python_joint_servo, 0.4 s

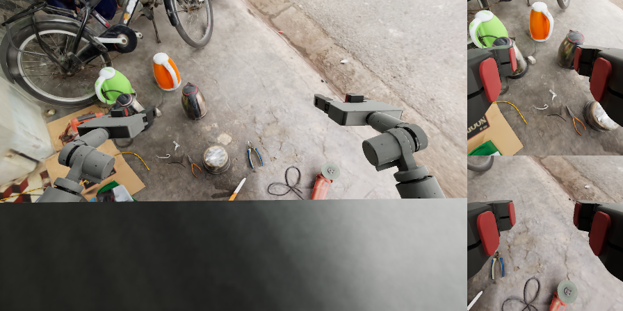R joints 105 -89 71 89 -13 -57 -158, 716 -413 503, 76 -2 -65, 0 -100 2, 106. L joints -82 -90 107 -97 21 43 -27, 715 405 428, 76 -1 -65, -2 -100 0, 106. Torso joints 316. Base. Camera 139 1 1233, 41 -1 -91, -1 -100 0
right.servo_j([1.839, -1.558, 1.236, 1.553, -0.224, -0.996, -2.753])
right.gripper.move(0.106)
left.servo_j([-1.437, -1.578, 1.875, -1.685, 0.370, 0.748, -0.476])
left.gripper.move(0.106)
torso.move(0.316)
base.move(0.000, 0.000, 0.000)

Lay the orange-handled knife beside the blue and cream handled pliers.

base.move(-0.005, -0.019, 0.015)
